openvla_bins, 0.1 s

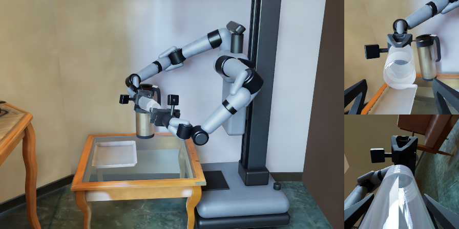R -104 -43 1708, 44 25 -86, -17 97 20, 61. L -54 -17 1619, -42 -42 81, 88 5 48, 79. Camera 880, 0 -94 -34

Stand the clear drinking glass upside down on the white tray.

128 128 128 128 128 128 56 123 125 137 128 128 128 225
